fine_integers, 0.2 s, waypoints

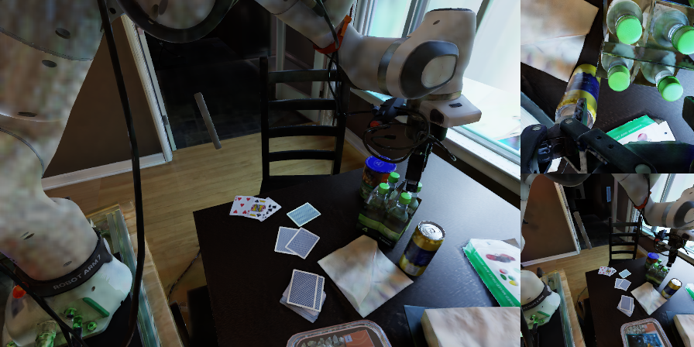R 704 -202 204, 1 -15 -99, 92 39 -5, 88. Camera 155 -425 624, 39 67 -63, 85 -53 -3
70444,-20182,20380,16676,25420,-1820,8760

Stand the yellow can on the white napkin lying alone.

67762,-26104,19623,16099,26708,-361,8760
